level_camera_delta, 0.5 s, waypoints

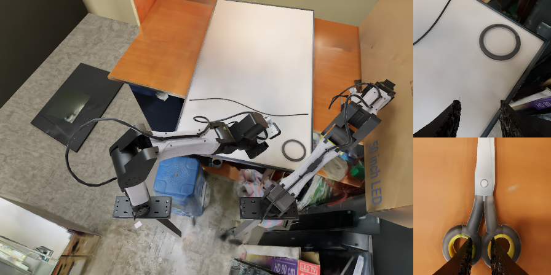R 591 884 535, 3 98 21, 98 1 -19, 19. L 189 751 361, 63 72 29, 42 0 -91, 39. Camera 899, -1 89 45, 100 1 0

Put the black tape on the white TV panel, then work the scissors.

R500500499499500500515 L500500500500500500501
